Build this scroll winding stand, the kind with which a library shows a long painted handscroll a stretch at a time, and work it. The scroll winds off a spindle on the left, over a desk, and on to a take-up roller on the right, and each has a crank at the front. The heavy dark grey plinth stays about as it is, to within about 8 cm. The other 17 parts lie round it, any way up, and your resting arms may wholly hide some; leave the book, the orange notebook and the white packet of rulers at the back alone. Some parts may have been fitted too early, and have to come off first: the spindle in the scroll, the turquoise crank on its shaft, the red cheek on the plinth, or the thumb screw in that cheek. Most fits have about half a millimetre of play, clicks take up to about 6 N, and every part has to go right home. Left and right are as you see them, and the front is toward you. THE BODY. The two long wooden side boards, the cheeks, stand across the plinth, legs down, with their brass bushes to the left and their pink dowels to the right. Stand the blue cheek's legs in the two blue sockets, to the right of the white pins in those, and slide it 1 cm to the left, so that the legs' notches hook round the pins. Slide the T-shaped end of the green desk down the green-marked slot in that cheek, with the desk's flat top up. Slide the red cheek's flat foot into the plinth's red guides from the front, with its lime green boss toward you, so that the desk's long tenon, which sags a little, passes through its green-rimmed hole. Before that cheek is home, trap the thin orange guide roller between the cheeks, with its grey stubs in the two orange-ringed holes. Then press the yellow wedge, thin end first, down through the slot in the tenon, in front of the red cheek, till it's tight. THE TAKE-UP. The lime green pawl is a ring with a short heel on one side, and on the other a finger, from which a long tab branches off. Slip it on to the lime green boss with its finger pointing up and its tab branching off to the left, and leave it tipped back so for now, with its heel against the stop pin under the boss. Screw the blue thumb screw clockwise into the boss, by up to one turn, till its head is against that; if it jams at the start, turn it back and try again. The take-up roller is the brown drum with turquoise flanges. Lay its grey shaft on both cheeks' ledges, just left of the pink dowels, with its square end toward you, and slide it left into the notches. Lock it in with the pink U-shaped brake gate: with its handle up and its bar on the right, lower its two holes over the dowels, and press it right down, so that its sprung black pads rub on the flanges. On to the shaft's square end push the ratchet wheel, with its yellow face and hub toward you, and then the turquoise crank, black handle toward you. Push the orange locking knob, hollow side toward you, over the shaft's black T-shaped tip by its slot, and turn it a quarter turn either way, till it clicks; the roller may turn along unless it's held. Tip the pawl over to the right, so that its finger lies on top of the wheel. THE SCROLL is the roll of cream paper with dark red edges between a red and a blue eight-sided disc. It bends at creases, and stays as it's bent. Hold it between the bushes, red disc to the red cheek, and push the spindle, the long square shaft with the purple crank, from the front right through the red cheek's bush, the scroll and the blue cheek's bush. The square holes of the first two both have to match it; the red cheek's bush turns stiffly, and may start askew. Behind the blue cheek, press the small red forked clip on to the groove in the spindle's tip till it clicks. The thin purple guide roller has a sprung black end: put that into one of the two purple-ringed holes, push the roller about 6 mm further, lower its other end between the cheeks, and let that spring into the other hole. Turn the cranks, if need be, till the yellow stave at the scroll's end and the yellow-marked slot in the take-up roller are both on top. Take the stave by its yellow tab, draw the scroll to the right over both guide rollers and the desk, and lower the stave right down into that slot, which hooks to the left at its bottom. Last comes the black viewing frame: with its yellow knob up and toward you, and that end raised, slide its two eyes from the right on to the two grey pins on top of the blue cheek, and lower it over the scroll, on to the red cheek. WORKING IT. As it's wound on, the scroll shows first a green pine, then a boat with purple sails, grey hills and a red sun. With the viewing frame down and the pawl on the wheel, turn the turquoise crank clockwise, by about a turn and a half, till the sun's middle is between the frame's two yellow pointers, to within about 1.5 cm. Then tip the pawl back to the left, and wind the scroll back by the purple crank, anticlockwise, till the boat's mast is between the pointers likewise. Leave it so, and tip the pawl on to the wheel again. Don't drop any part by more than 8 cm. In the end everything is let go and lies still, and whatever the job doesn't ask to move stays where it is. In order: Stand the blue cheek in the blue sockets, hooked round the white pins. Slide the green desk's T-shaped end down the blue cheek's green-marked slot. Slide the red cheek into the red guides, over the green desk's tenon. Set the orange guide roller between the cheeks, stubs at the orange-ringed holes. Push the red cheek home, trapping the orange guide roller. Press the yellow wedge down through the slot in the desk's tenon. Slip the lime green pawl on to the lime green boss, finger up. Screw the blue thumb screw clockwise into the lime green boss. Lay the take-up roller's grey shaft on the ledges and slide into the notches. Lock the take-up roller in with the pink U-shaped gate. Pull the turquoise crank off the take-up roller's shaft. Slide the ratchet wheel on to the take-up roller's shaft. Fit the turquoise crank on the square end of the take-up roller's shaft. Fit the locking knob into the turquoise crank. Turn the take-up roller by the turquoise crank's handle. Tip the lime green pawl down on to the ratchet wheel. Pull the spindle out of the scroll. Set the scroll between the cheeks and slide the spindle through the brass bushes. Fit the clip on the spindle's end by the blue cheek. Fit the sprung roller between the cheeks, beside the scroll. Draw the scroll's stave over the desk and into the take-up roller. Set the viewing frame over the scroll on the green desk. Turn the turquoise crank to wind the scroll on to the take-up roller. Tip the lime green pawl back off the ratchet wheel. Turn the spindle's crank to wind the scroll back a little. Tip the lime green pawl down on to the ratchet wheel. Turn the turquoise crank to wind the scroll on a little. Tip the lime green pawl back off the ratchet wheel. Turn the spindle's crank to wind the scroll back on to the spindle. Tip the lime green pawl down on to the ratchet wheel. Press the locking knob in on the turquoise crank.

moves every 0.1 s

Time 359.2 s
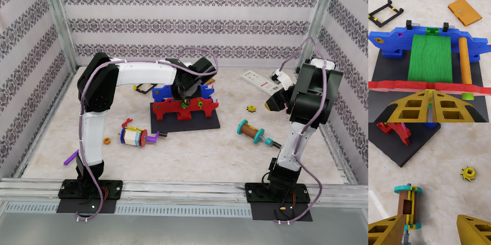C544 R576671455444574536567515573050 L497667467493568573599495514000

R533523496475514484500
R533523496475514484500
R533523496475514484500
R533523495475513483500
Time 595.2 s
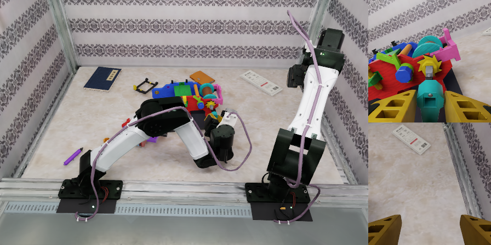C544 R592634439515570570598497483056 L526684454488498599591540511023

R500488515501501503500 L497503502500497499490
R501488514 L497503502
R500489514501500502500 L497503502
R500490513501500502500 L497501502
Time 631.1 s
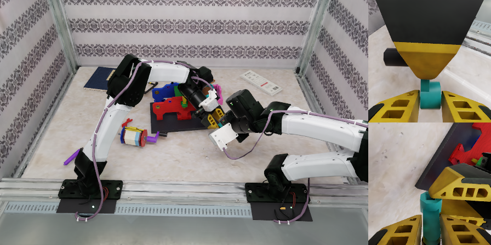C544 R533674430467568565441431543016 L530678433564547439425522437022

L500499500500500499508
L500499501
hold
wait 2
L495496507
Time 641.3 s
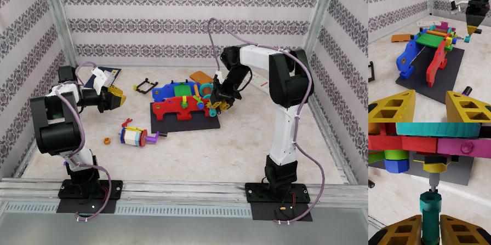C544 R527679457459591493590541513016 L444659452583529548550501413026

R502502502498500498490
R503502499
R503502498
R502502498
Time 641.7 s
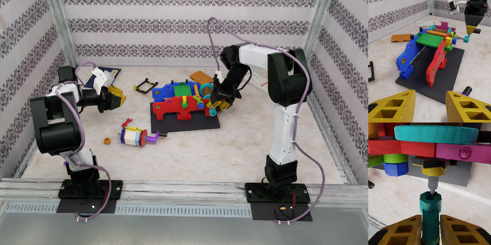C544 R527679457460591492590541513016 L444659452583529548550501413026

R502502499
R502502499
R502502499
R502502499
R502501499
R502501499
R502501500
R501501500
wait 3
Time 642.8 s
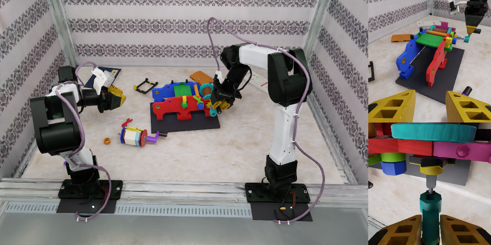C544 R527679457461592492591540513016 L444659452583529548550501413026

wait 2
R500501501500500502490
R500502502501500505490
R500502503501500505490
R498502503501500505490
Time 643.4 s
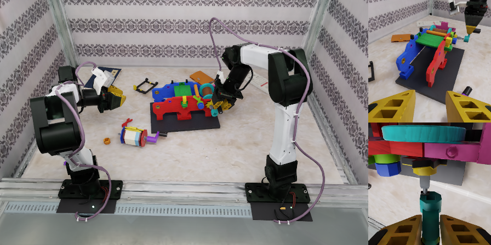C544 R529679458461592492591540511016 L444659452583529548550501413026

R495500506504499507490
R494500509506499510490
R494500508506499509490
R493497510505498505490
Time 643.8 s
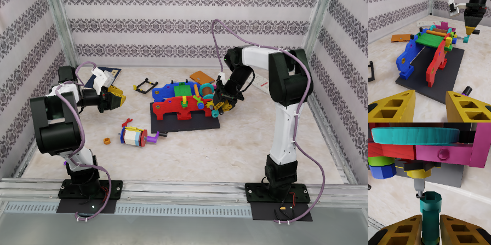C544 R529681458458591492590542510016 L444659452583529548550501413026

R491493512506496501490
R491492515506495499490
R492492516505497499490
R492493515504499500490
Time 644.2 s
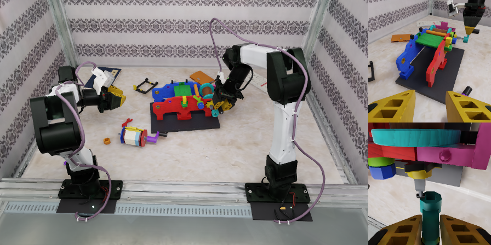C544 R529681458461591489591540511016 L444659452583529548550501413026

R493494514506502506490
R493494513508503510490
R493494513510501508490
R492493513512499505490
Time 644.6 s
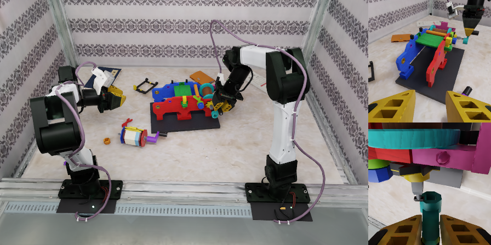C544 R529682458460591489591541510016 L444659452583529548550501413026

R492488513511499504490
R492487513509499504490
R493488514509500504490
R493487514509500504490
R493487514509500504490
R493487514509500504490
R493487514509500504490
R493488514509500504490
R494488514509500504490
R494488513509500504490
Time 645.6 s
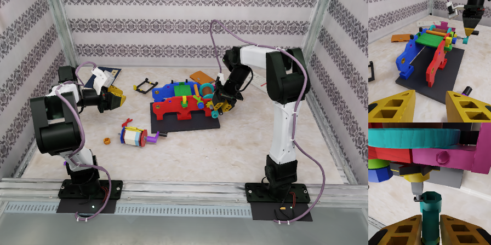C544 R529682458460591489590541510016 L444659452583529548550501413026

R494489513508500503490
R494491513508500503490
R495494513507500503490
R495494513507500503490
R495494513507500503490
R497496508504500502490
R498497504502499501490
R499498501
R499498501501499501490
R500499498500499500490
R501500496498499500490
R502501493497499499490
R503502490496499499490
R503502490495499499490
R503502490495499499490
R502501490496499499490
R503502490496499499490
R503502490496499499490
R503502490496499499490
R502502490496499499490
R502502490496499499490
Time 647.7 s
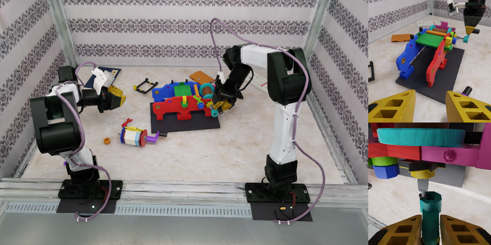C544 R529680458459591491590542512016 L444659452583529548550501413026

R502502491496499499490
R502502492496499499490
R502503492496499499490
R502503492496500499490
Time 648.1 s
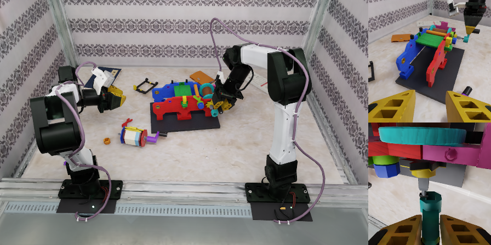C544 R529680458459591490590542512016 L444659452583529548550501413026

R502502493496500499490
R502502494496500499490
R501502495497500499490
R500502497
